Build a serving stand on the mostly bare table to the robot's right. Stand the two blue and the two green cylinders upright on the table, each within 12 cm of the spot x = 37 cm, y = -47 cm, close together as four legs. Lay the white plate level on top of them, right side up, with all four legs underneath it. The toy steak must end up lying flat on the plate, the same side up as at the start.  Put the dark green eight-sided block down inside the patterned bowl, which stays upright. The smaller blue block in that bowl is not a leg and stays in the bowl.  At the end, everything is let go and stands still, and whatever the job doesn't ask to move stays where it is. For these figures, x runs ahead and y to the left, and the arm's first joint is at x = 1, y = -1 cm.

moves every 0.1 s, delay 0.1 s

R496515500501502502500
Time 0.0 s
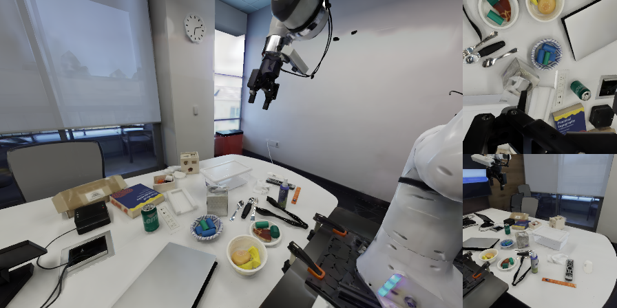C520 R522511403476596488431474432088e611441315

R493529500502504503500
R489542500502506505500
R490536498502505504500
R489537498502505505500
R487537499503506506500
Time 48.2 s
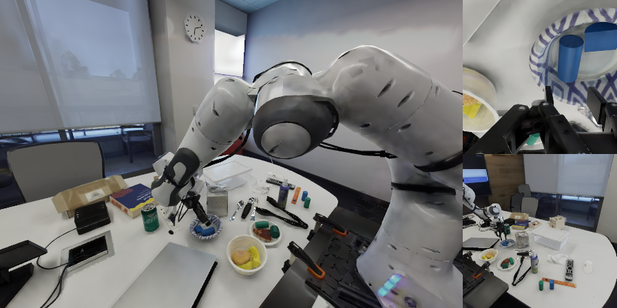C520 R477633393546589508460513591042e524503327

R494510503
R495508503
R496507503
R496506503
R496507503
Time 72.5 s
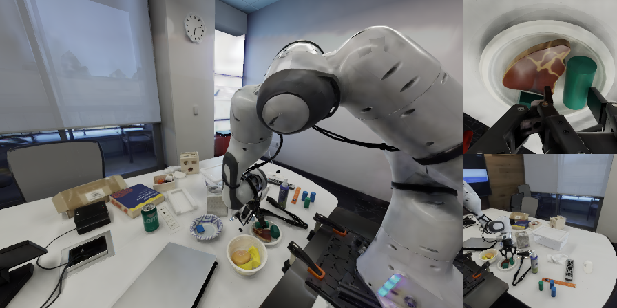C520 R542644404543590499487508599043e527494332

R501513508502498500500
R501512509502497499500
R501511509502497499500
R501510510502497499500
R501509509502498499460
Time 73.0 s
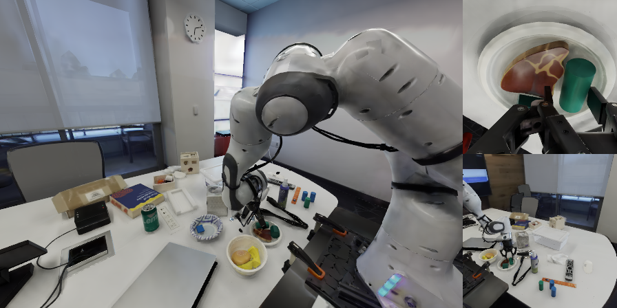C520 R542645404543590499486507599043e527495332

R501507507502498499460
R500504505501499500460
R500500502501499500471
R499499501500500500472
R499499501501500500472
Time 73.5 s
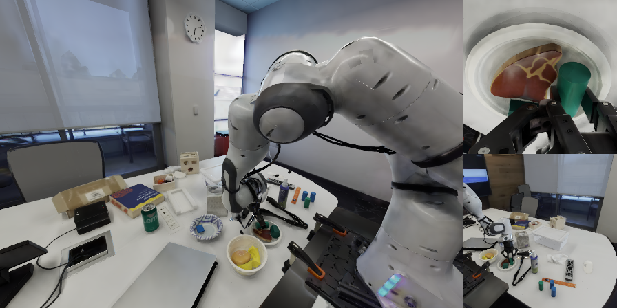C520 R543647406544590501485507599029e526497332

R499500501501500500472
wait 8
R500475501
R501451501
R515435503501501508490
R529426499499503514490
R544430496497506522490
R554436494497507527490
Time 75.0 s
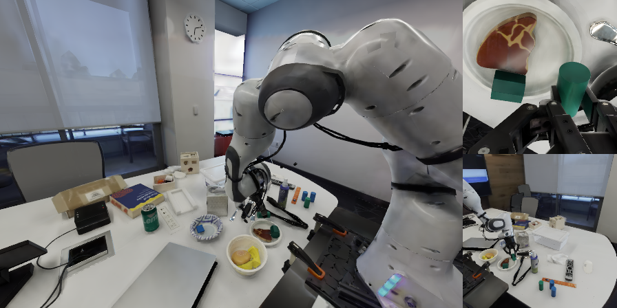C520 R546635413539592506484500599029e530489332

R553448494496507528490
R547456493496507528490
R533464492497505526490
R527469495498504525490
R526473498500504525490
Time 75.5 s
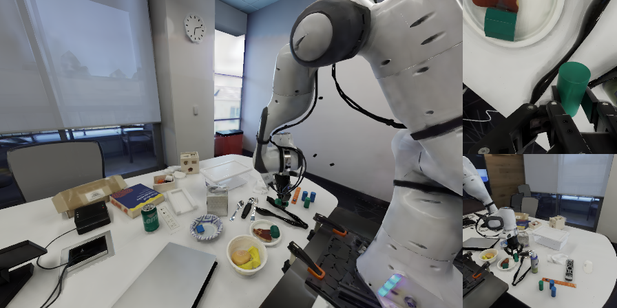C520 R568621417513599503492498600028e552466349

R524476500500503523490
R528479504501503522490
R530480507501503522490
R524483505500503522490
R524486508500503523490
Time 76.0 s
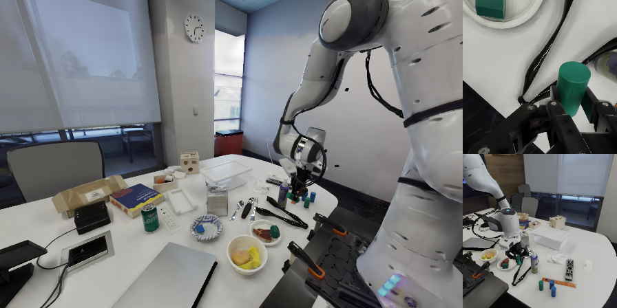C520 R583617421489599504498496600028e574458360

R523488513501503524490
R521489514502503523490
R524492516502503523490
R528495518502503523490
R526499516501503521490
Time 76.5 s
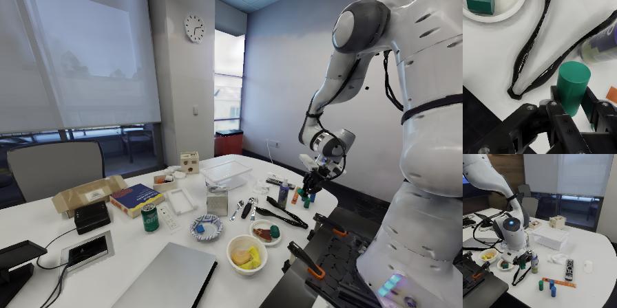C520 R595615426464593507504494600028e588458367

R529504518500503521490
R530508518500503522490
R525509517500503520490
R528512517500503520490
R529514518500503522490
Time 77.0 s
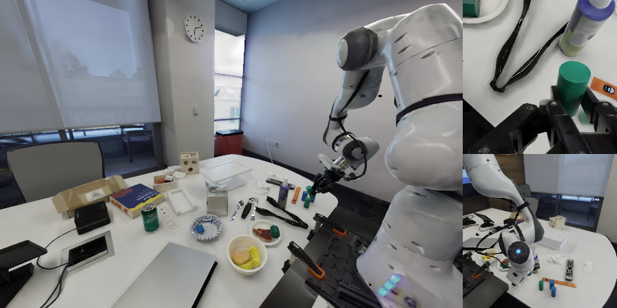C520 R609617433443582512511493599028e600465377

R524513517500503520490
R526516518500503521490
R526518519499503522490
R522516518499502520490
R523519519499502521490
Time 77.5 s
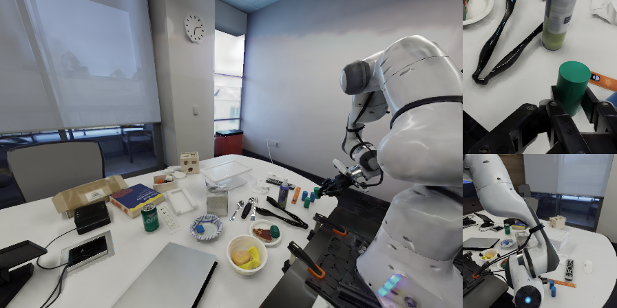C520 R621622439427566517518495598028e614480387

R524521520500502522490
R521519519499502521490
R510526516499501517490
R500529512497500512490
R490527510497499509490
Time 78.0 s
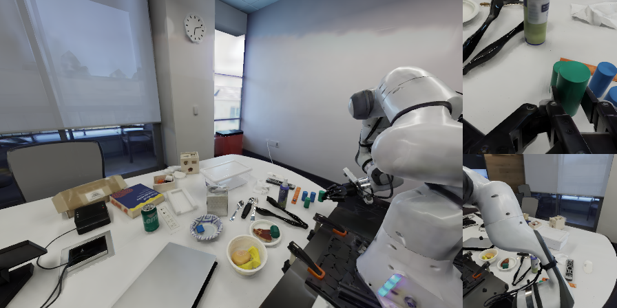C520 R631634445416549522523495597029e630500392

R487517508496499507490
R488511506496499506490
R491506504496499505490
R494504503496500504490
R496502502496500504490
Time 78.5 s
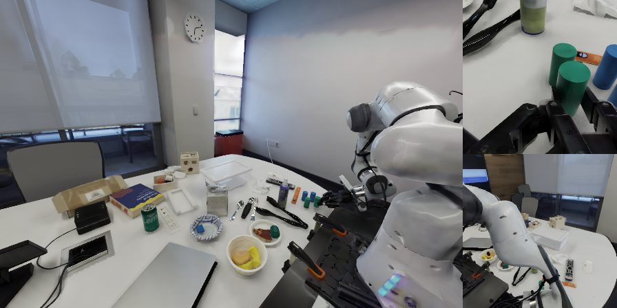C520 R628643447414547521522496598029e632510394

R497502501496500504490
R498500501496500504490
R498499501496500504490
R498499501496501504490
R497499500496501504490
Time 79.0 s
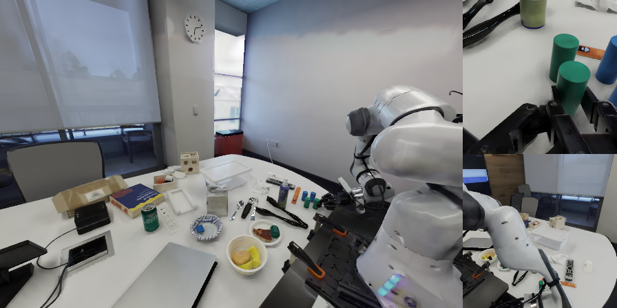C520 R628646447414546521521496598029e633514394

R497501500496501503490
R497501499496500503490
R497501499496500502490
R497501499496500502490
R497501499495500502490
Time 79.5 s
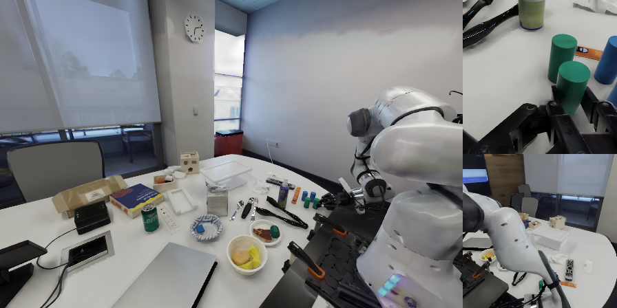C520 R628646447413545522522496597029e633515394

R497501499495500502490
R497501499495500502490
R497501499495500502490
R497501498495500502490
R499500499498500501490
R500500500500500500490
R500500500500500500515
R500500499499500500515
R500500498498500500515
R499499498498500500508
R499498499
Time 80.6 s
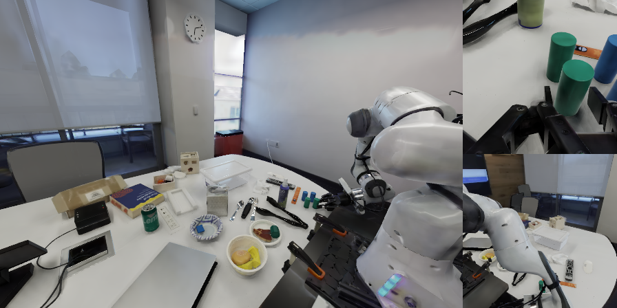C520 R628647448414545523522494597043e633515394

R499497500
R499497500
R499497500
R499497500
R499497500
R499497500
R506475496499499499500
R513453493499499497500
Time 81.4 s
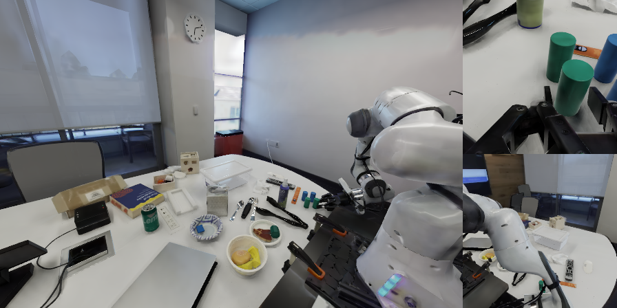C520 R628646448414545522523495597044e632513394

R497438488497499489500
R478429484496499482500
R455429479495498476500
R454446478495498481500
R447448473495498480500
